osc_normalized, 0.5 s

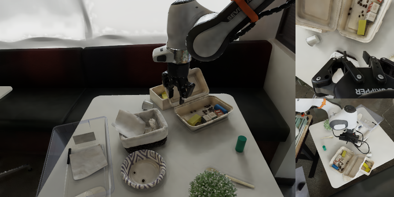R 608 -59 158, 6 -2 -100, -99 14 -6, 52. Camera 275 467 581, 56 -61 -56, -77 -64 -8

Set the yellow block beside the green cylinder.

[-0.100, -0.264, -0.228, 0.015, 0.047, 0.048, -0.17]
